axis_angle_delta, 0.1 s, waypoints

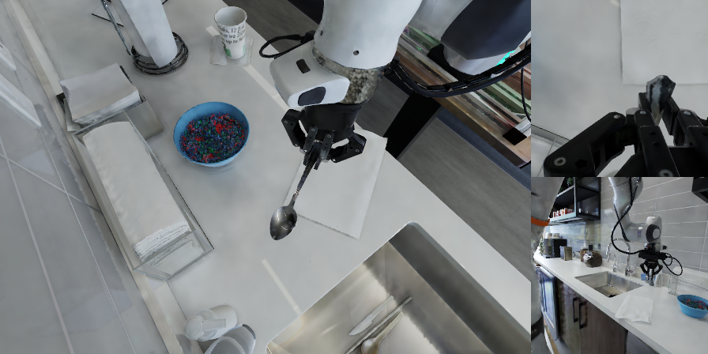R 636 63 327, 10 4 -99, -50 87 -2, 17. Camera 837 218 739, -24 -37 -90, -83 55 0

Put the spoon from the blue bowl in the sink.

position: -0.4 4.6 -0.7; rotation: -0.04 -0.85 -0.53 1.8; gripper: 0.0
